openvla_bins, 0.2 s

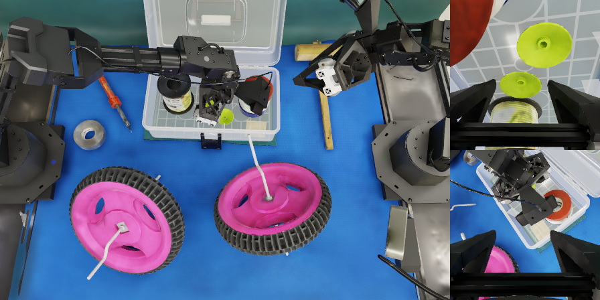R 150 -144 635, -70 4 71, 58 -56 59, 61. L -46 -109 877, -24 29 93, -19 92 -34, 57. Camera 805, -1 -35 -93

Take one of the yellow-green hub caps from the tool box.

128 128 128 128 128 128 238 128 128 128 128 128 127 137
